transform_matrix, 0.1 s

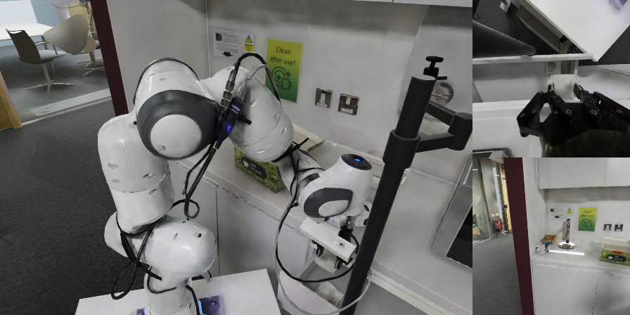R 443 38 15, -1 4 -100, -59 81 4, 51. Camera 88 -499 717, 14 84 -52, 99 -17 0
matrix: -0.810 -0.587 -0.013 0.443 -0.587 0.809 0.036 0.038 -0.011 0.037 -0.999 0.015; gripper: 0.051

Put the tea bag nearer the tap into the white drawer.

matrix: -0.788 -0.616 -0.004 0.449 -0.616 0.788 0.003 0.034 0.001 0.005 -1.000 -0.053; gripper: 0.011
